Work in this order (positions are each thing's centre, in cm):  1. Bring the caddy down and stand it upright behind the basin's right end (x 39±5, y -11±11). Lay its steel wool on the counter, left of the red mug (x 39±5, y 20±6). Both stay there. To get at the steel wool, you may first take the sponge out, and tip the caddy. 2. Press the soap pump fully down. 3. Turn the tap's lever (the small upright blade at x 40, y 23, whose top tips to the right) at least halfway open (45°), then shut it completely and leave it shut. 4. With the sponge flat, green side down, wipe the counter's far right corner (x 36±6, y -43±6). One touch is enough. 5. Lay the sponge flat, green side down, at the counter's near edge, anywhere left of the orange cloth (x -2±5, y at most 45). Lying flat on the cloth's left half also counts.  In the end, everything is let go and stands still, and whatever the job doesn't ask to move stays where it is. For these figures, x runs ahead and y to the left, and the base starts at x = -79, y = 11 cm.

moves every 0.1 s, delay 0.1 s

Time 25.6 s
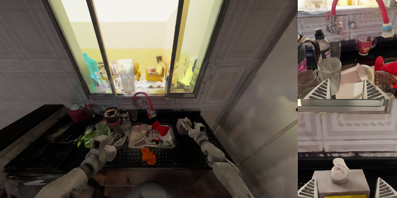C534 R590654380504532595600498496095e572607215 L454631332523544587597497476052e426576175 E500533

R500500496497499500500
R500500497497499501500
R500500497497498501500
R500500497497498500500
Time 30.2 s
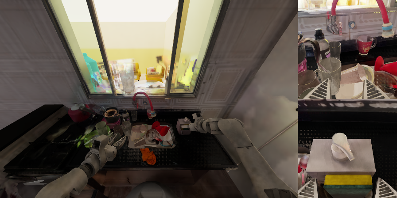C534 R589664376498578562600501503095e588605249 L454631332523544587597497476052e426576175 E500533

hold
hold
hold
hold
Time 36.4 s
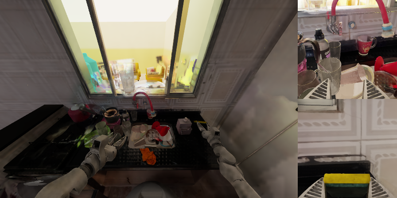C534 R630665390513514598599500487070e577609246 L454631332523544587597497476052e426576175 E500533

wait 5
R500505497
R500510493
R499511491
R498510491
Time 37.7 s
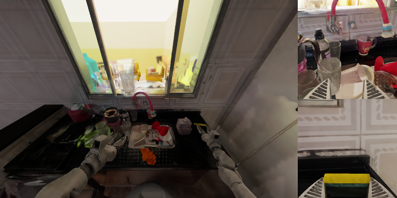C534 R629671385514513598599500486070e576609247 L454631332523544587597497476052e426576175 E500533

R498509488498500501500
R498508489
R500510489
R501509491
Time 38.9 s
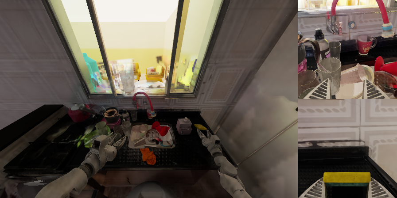C534 R628677379514516598599500486070e575609244 L454631332523544587597497476052e426576175 E500533

R500503496
R500504495
R500506495
R501506495
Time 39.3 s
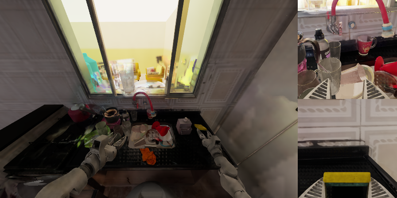C534 R628678378514517598599500486069e575609243 L454631332523544587597497476052e426576175 E500533

R500504496
R499501498499500500500
R499502498
R500505495
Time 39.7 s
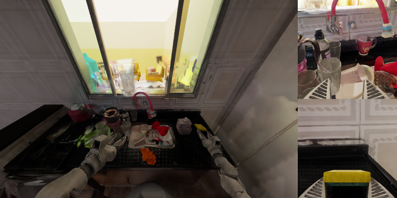C534 R628678377514517598599500486069e575610243 L454631332523544587597497476052e426576175 E500533

R500505495
R499505495
R499504496
R499503497499500501540
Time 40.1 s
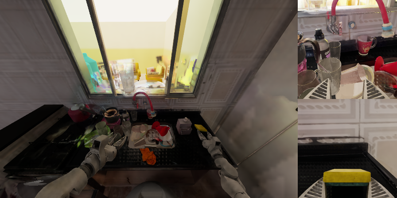C534 R628679376514518597599500486069e575610242 L454631332523544587597497476052e426576175 E500533

R499501498500500501540
R500503498500500500533
R501502498500500500515
R500498500500500500507
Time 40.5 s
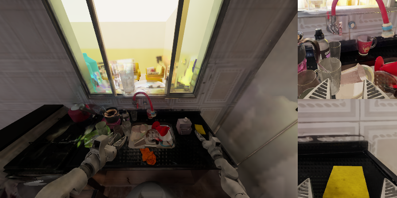C534 R628680375514518597599500486118e575610242 L454631332523544587597497476052e426576175 E500533

hold
R501504498
R501503499
hold
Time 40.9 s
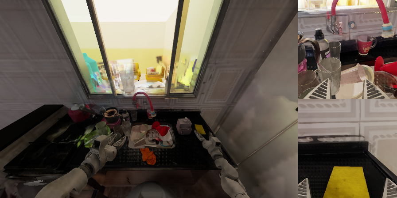C534 R628680375514519597599500486119e575610242 L454631332523544587597497476052e426576175 E500533

hold
hold
hold
hold
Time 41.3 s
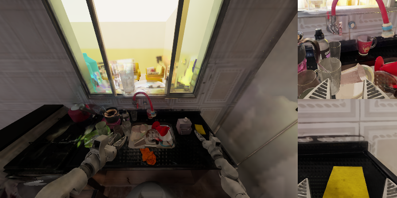C534 R628680375514518597599500486119e575609239 L454631332523544587597497476052e426576175 E500533

hold
R494485486500499500495
R488471471501499500495
R480469464500498500492
R475468469500497500492
R473466472500496500492
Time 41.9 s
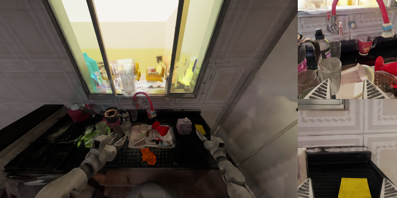C534 R620664367511515598599500489107e574607219 L454631332523544587597497476052e426576175 E500533

R474466473500497499492
R486482482500498499492
R496499490499499500492
R501503496499500500492
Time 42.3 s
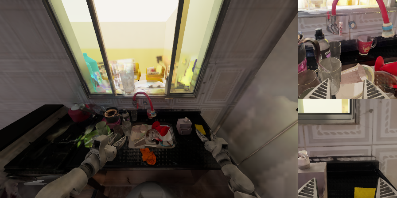C534 R613655361508514599600500492094e574604206 L454631332523544587597497476052e426576175 E500533

R501502498499500500492
R502502498499500500492
R502502498500500500492
R501501499500500500492
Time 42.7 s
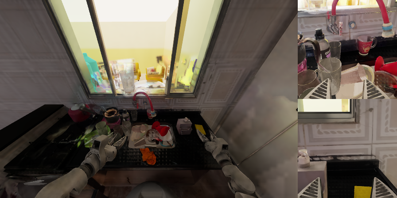C534 R613656360507515599600500493080e574603206 L454631332523544587597497476052e426576175 E500533

R501499500500500500492
R500498500500500500492
R500500499500500500492
R501501499500501500492
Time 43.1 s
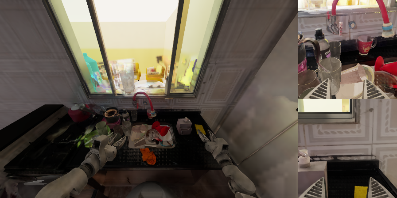C534 R613655360507515599600500493066e574603206 L454631332523544587597497476052e426576175 E500533

R501501500500501500494
hold
hold
hold
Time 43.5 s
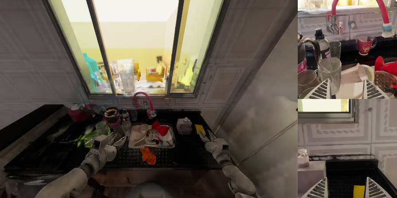C534 R613655360508515599600500492061e574603206 L454631332523544587597497476052e426576175 E500533

R493499505e501500501
R476496515501499500500e504501503
R456492524502499499500e507501505
R446489526503499499500e510501506
R446488521503499499500e512500507
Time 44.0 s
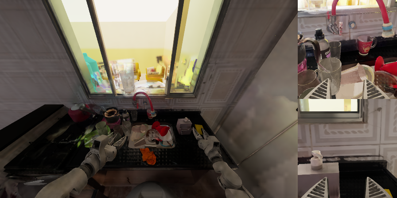C534 R597655367508514599600500492061e576603207 L454631332523544587597497476052e426576175 E500533

R455488514e511500505
R471490508e508500504
R489494504e504500502
R497497502
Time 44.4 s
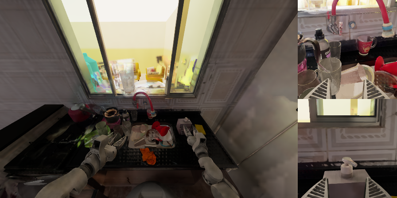C534 R585652370508512599600500492061e579603208 L454631332523544587597497476052e426576175 E500533

R499498501
hold
hold
hold
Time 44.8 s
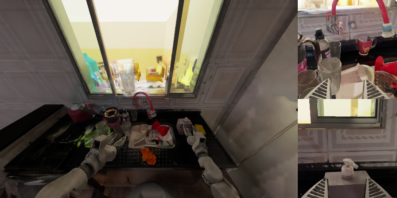C534 R585652371508512599600499492061e578604211 L454631332523544587597497476052e426576175 E500533

R501503512e497505512
R503509539e493514537
R504511561e490517558
R504503555e492513552
R502497529e496505527
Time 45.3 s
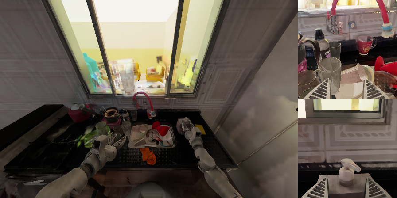C534 R587655388508512599600499492061e577608222 L454631332523544587597497476052e426576175 E500533

R499499508
R498501501
R498502500
R498502500
hold
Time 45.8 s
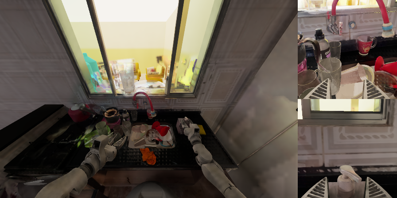C534 R587655390508512599600499492061e576609227 L454631332523544587597497476052e426576175 E500533

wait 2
R500500500500500501491
R500500500500500500491
R500499500500500500483
R501499500500500500483
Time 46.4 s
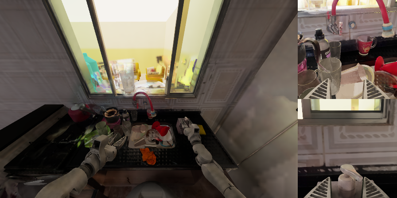C534 R586655391507512599600500493042e576609227 L454631332523544587597497476052e426576175 E500533

R501500500500500500483
R501500500500500500483
R501500500500500500483
R501500500500500500483
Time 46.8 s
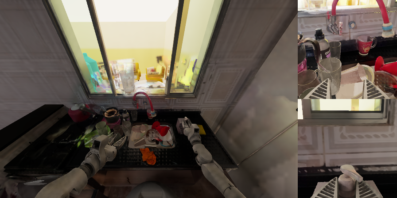C534 R586655391507512599600500493027e576609227 L454631332523544587597497476052e426576175 E500533

R501500500500500500491
R501500500500500500491
R499492499500500500491
R498485497
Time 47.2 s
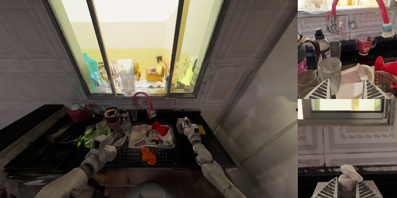C534 R586654391507512599600500493027e576609226 L454631332523544587597497476052e426576175 E500533

R498480496
R498481496
R499488498
R500495499
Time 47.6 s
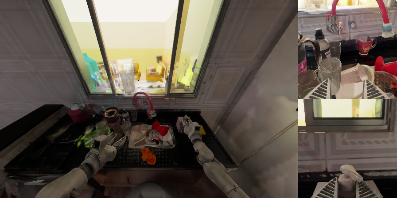C534 R585648389507512599600500493027e578608223 L454631332523544587597497476052e426576175 E500533

R502498500
R502497500
R501497500
R501498500
hold
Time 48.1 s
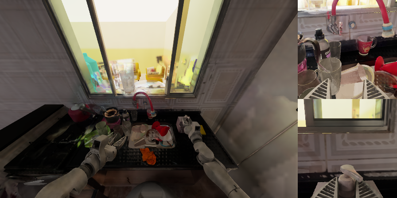C534 R585648389507512599600500493027e578608222 L454631332523544587597497476052e426576175 E500533

hold
R499498494500501504490 L503501499500501500500
R498497488500502507490 L505502499499503501500
R495498486499501508490 L507504499498504502500
R495500485499501509490 L506503500498504502500
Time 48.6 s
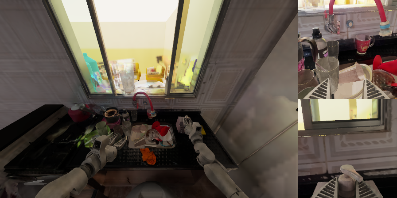C534 R585646386508513599599508491027e577607219 L456632332526545585596497473052e424576176 E500533

R495500489499501506490 L504501500498503502500
R495500489499501506490 L504501500498502502500
R496498487499501508490 L505502501499503502500
R495499485499501509490 L506503501499504502500
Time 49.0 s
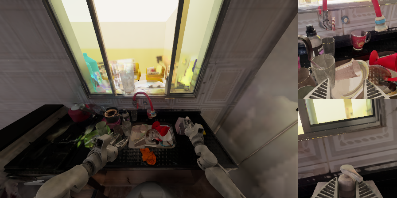C534 R583646381509515599598518489027e576606214 L458633331528548583595499469052e422578178 E500533

R494500485499500509490 L506504500498504503500
R495500488499500506490 L503503500498503502500
R495500488499500506490 L505501500498503502500
R495499487499501508490 L505502500498503502500
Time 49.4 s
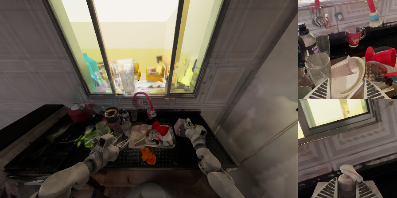C534 R582645376508516598595528487027e575604208 L460635331530552580593500464052e418579181 E500533

R494499486499501509490 L507502500499504502500
R494499485499501509490 L507502500498504502500
R495499489499500506490 L505502500498503502500
R495499489499500506490 L505501501499503502500
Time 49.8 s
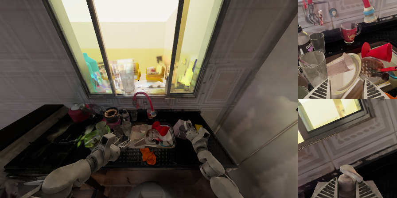C534 R581644371508518598591539485027e574602203 L463636330533555577592501460052e415580184 E500533

R494499487499501508490 L506502500499504502500
R493499485499501509490 L507502500498504502500
R494499485499500509490 L506502501498504502500
R495499489499500507490 L505501501499503502500
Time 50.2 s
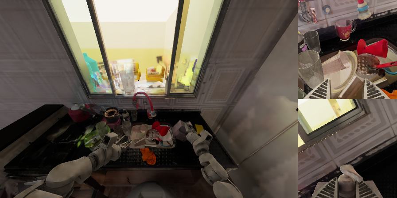C534 R579643366507520598585549483027e573600199 L465637330535558574589502455052e412581188 E500533

R495499489499500507490 L505502501499503502500
R494499487499501508490 L505502500498503502500
R493499485499501508490 L506502500498504502500
R494499485499501509490 L507502501498504502500
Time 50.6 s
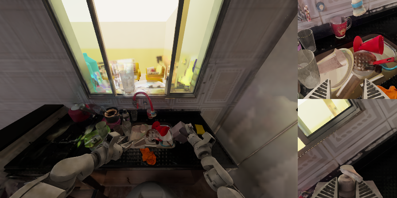C534 R578642361507523597579558481027e572598194 L467639330537560570587503451052e409583192 E500533

R496499490499500506490 L505502501499503502500
R494503491500500508490 L506501501499503502500
R492505490500501511490 L507503499498504502500
R494507488500502512490 L508503500497505503500
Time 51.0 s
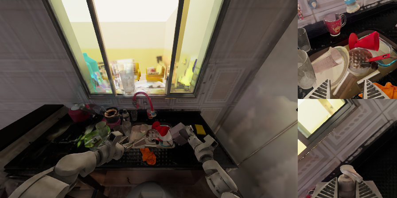C534 R576644356505524597571567479027e570596191 L470640329539563567585504447052e406584198 E500533

R496503492501501508490 L506502501498504502500e489501516
R497506494500501507490 L505500502499504502500e489500515
R496509494500501510490 L506503500498504502500
R494510493501501511490 L509505499497505502500
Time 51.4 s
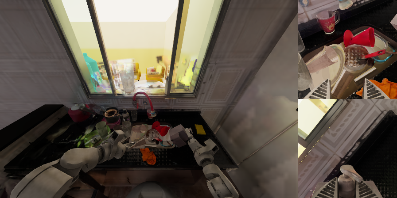C534 R574646353503525597561576478027e567595189 L472641329541567562581505442052e402585204 E500533

R495509494501501508490 L506503500498504502500
R496509495500501508490 L506503501498503502500
R494509494501501511490 L509504499497504502500
R493511493501501511490 L508503500498505502500
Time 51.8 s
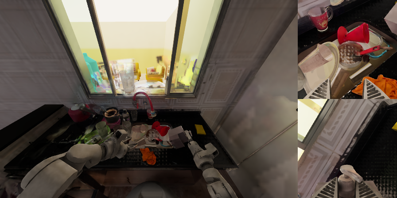C534 R572650351502524597550584478027e565594188 L475643328542570558578505437052e400586212 E500533

R494510494500501508490 L505502501499504502500
R493510494500500509490 L506504499498504502500
R492511493500500511490 L508504499497504502500
R493512493500501511490 L508504500497505502500e490498527
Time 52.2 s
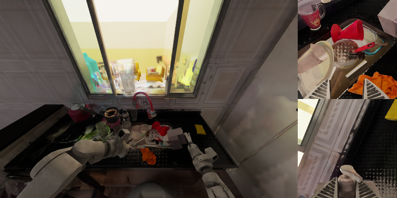C534 R571654349500524597537590477027e563594188 L478645327543573553574505433052e397586219 E500533

R493509495500501508490 L506502501498504502500e491496522
R493509495501500509490 L503503502498503503500
R491510494501500511490 L506504500498504503500
R492511493500501511490 L506503501498505503500
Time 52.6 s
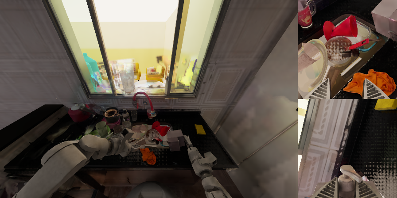C534 R569658346499524597524594477027e562594188 L481647327544576548569505428052e394586228 E500533

R493507496501501509490 L505502501498504502500
R493508496501500509490 L505502502498503502500
R493509496501501511490 L506504501497504503500
R492509495501501512490 L504504502497504504500e482474539
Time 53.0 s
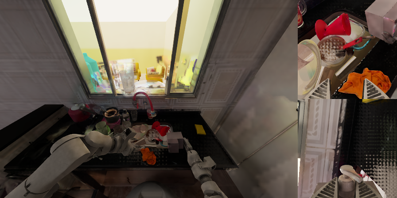C534 R567662343497523597510597477027e560595188 L485648325546579541564503423052e391582237 E500533

R493506497501500508490 L498501507499502504500
R492506499501500509490 L499501508500503504500
R490508499502501513490 L506504502498505503500
R490508499502501513490 L504502504498505503500
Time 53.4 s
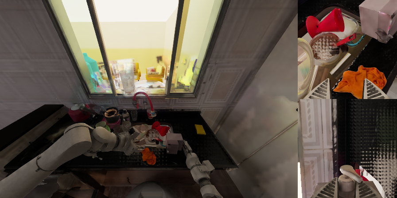C534 R565666342496522597495597478027e559595190 L487650324544582536560503420052e388575250 E500533

R490507500501501512490 L504501506498505503500e497482532
R490506501501501512490 L505501506498505504500
R491506501502501512490 L504499510500504503500
R493503501502501508490 L501497510501502502500
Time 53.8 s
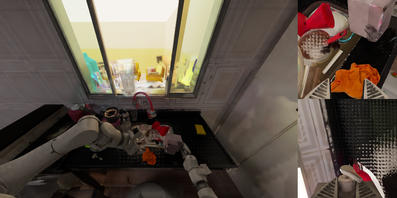C534 R562670341494521598478595479027e558597192 L490652324543585529553501415052e387570261 E500533

R495501502502501508490 L503500505499503502500
R495501502502501510490 L506502501498504502500e502487524
R495501502502501510490 L504500506499503502500
R495500502501501509490 L504498509500503502500
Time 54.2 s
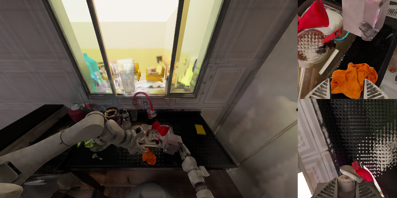C534 R562672341494519598467592480027e558599194 L492654324542587524549501413052e389567269 E500533

R496499502501501509490 L505500504499503502500e504490520
R497500502502500508490 L505499503499503502500
R497499502502500507490 L503498508500502501500
R498498503501500507490 L504499504499502501500
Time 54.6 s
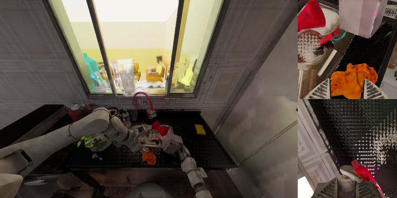C534 R561673341494518598457588481027e557600196 L494654323541589520545499411052e390564276 E500533

R498498502501501506490 L503500503499502501500e503489515
R497498502502500505490 L503499503500502501500e502487515
R497497502502500505490 L502497507
R498497502501500504490 L502498506500501501500
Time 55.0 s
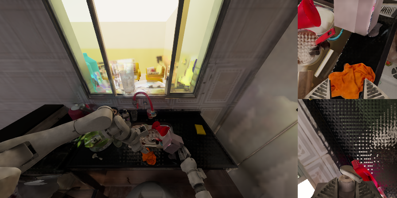C534 R561673341493516598450585482027e558600197 L495655324540590519543500410052e392561281 E500533

R498497502501500504490 L503501501e503489512
R498498502501500504490 L503500501499502501500e502486512
R498498502501500504490 L502496509
R498498502501500504490 L502498505
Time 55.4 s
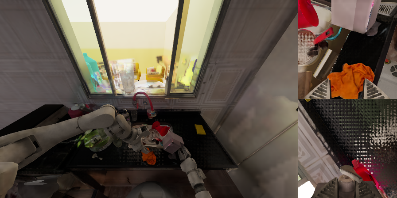C534 R562674341493516598446583483027e558601198 L496656324539591516541498409052e393558284 E500533

R497498502501500504490 L503500501500501500500e502488510
R498498502502500504490 L503501501499502501500e503485513
R498498502502500504490 L501495510
R498497502501501504490 L503497506500501500500
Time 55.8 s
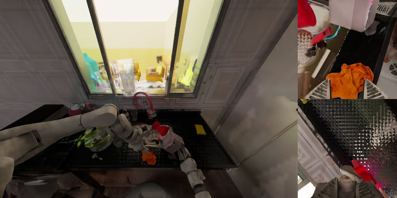C534 R562675341493515599442580484027e558601199 L496656324539591515539498408052e394555288 E500533

R498496502501501504490 L504500500
R498497502501500504490 L502500502500501501500e504486511
R498498502501500503490 L501501501e504483513
R498497502 L501493511
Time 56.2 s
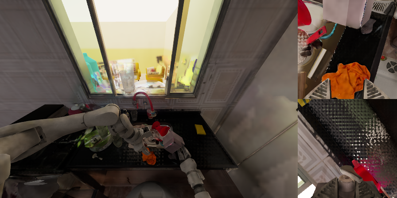C534 R562675341494515599439578484027e558602200 L497657322538592512537497407052e395553290 E500533

R498496502 L501496507
R498496502
R497496502
R498497501
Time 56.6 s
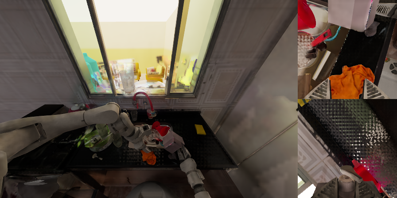C534 R561674341494515599439577485027e558602200 L497656324538591513538498407052e395551291 E500533

R499498501
hold
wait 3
R500493501500498493490
R500487502500497485490
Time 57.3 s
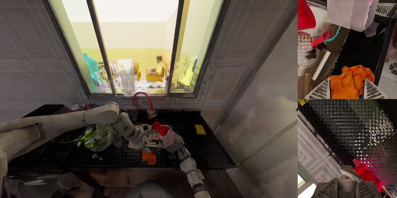C534 R561672342493513599441579485027e558601199 L498656324538591513538498407052e395551291 E500533

R503487500499498482490
R505487500499499482490
R504487500499498482490
R503487500499498482490
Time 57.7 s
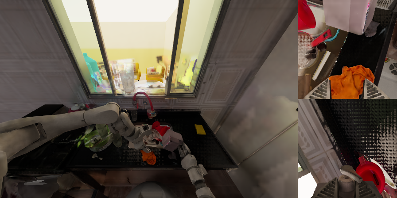C534 R561666343493515599464592483027e557598194 L498656324538591513538498407052e395551291 E500533

R504486501499498482490
R505486502499498482490
R506484505499499481490
R506482507500499481490
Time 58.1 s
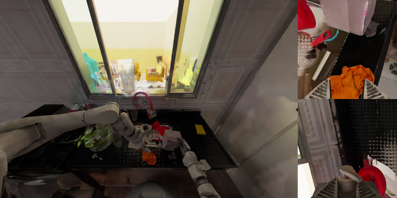C534 R561660345493518598490598481027e558596190 L498656324538591513538498407052e395551291 E500533

R507480509500499482490
R507481509500500482490
R507479510500500482490
R508479510500499482490
